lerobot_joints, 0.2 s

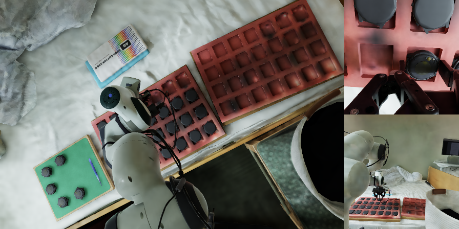R joints 24 59 7 -88 -13 152 6, 356 -598 48, 4 -6 -100, 83 56 0, 54. Camera -6 -457 1137, 20 -8 -98, -98 -2 -20
{"j1.pos": 24.3, "j2.pos": 58.9, "j3.pos": 6.8, "j4.pos": -88.2, "j5.pos": -13.3, "j6.pos": 151.8, "j7.pos": 5.7, "grip.pos": 60}

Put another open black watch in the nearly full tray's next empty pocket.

{"j1.pos": 24.5, "j2.pos": 55.6, "j3.pos": 7.1, "j4.pos": -90.3, "j5.pos": -13.3, "j6.pos": 150.3, "j7.pos": 6.4, "grip.pos": 69}
